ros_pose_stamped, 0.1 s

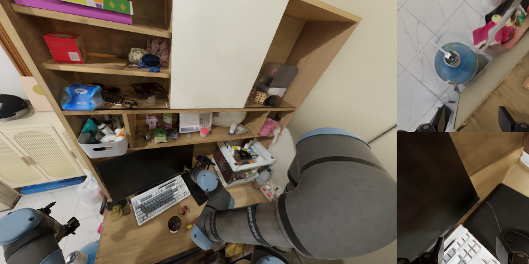R 509 -206 289, 65 -6 -75, -42 -86 -29, 63. L 334 379 222, 12 12 -98, 70 -71 0, 65. Camera 76 0 971, 72 -33 -61, -29 -94 15
right_pose: {position: {x: 0.5087, y: -0.2063, z: 0.2895}, orientation: {x: -0.900, y: 0.258, z: -0.345, w: 0.063}}
right_gripper: {position: 0.0629}
left_pose: {position: {x: 0.3343, y: 0.3792, z: 0.2216}, orientation: {x: -0.921, y: -0.379, z: -0.082, w: 0.034}}
left_gripper: {position: 0.0646}

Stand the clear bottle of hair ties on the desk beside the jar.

right_pose: {position: {x: 0.5316, y: -0.1831, z: 0.4072}, orientation: {x: -0.867, y: 0.166, z: -0.467, w: 0.060}}
right_gripper: {position: 0.0632}
left_pose: {position: {x: 0.3342, y: 0.3793, z: 0.2215}, orientation: {x: -0.921, y: -0.380, z: -0.082, w: 0.033}}
left_gripper: {position: 0.0639}
